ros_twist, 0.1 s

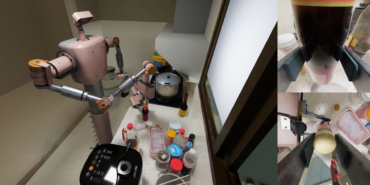R 497 -61 287, 0 0 -100, 86 -51 0, 32. L 497 -58 184, 67 -67 -32, -70 -71 0, 49. Camera 718 -812 907, -28 78 -56, 94 34 0

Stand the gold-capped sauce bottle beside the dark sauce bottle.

right_twist: {linear: {x: 0.000, y: 0.000, z: 0.000}, angular: {x: 0.00, y: 0.00, z: 0.00}}
right_gripper: {position: 0.056}
left_twist: {linear: {x: 0.000, y: -0.003, z: 0.007}, angular: {x: 0.00, y: 0.00, z: 0.00}}
left_gripper: {position: 0.006}
